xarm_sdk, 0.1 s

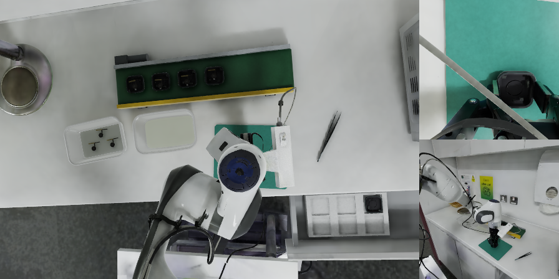R 490 -164 20, 0 0 -100, -100 -8 0, 47. Camera 549 -210 917, -1 17 -99, 0 -99 -17
arm.set_servo_cartesian([489.9, -164.4, 20.3, 179.9, -0.2, -85.6])
arm.set_gripper_position(454)

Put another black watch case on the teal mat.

arm.set_servo_cartesian([487.6, -163.1, 19.5, 179.9, 0.0, -85.6])
arm.set_gripper_position(116)
